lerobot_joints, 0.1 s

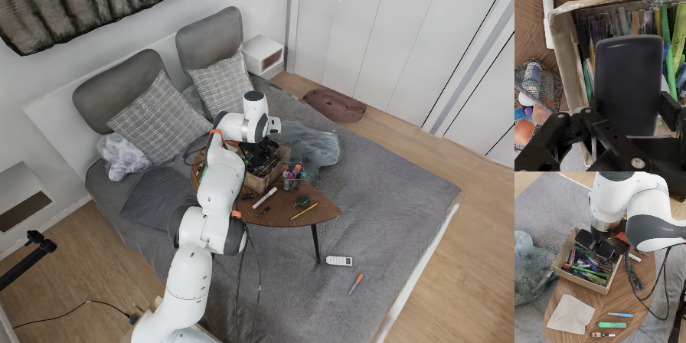R joints 12 41 5 -59 -8 105 28, 752 192 145, 14 -2 -99, 17 99 0, 62. Camera -7 -262 1094, 54 34 -77, 53 -85 0
{"j1.pos": 12.1, "j2.pos": 41.0, "j3.pos": 5.3, "j4.pos": -59.1, "j5.pos": -7.5, "j6.pos": 104.9, "j7.pos": 28.5, "grip.pos": 70}

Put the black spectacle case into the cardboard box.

{"j1.pos": 11.9, "j2.pos": 40.8, "j3.pos": 5.3, "j4.pos": -64.7, "j5.pos": -7.6, "j6.pos": 110.2, "j7.pos": 29.0, "grip.pos": 25}
